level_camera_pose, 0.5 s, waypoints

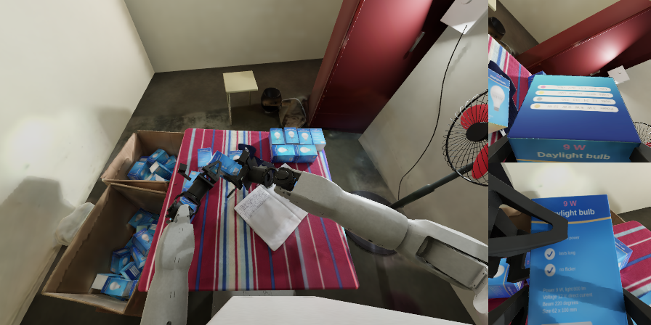R -51 605 361, -87 31 39, 41 0 91, 66. L -106 602 374, 48 4 88, 41 -89 -18, 68. Base. Head 0 57. Camera 830, 0 84 55, 100 0 0
R487651340413531539541500591066 L474651343548504588541411482068 B500500500 E500500

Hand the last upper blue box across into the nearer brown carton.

R487651340413531539541500591089 L474649343549503587540410481061
